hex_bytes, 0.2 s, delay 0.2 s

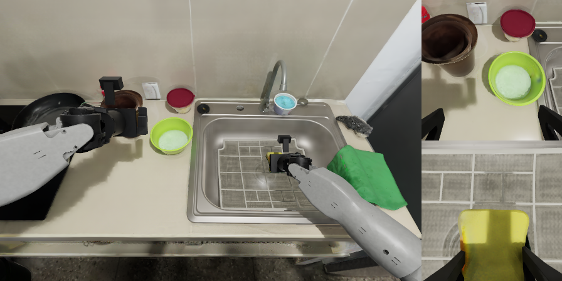R 279 742 427, -1 82 57, 100 0 2, 48. L -220 435 380, 2 69 73, 100 -1 -1, 90. Base. Head 0 54. Camera 712, 1 81 58, 100 -1 0

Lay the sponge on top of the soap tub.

9BB8DF702845811789F4480080080080080080001B800800800800800
